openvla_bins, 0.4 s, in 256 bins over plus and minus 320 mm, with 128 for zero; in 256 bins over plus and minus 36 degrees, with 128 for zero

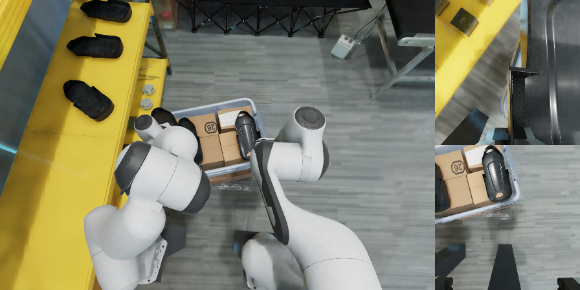R 219 35 812, 2 35 94, 100 5 -4, 78. L -272 12 1125, -1 34 94, 85 -50 19, 2. Camera 1120, 0 -33 -94

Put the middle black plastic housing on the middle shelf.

128 128 128 128 128 128 255 98 132 104 128 122 107 0
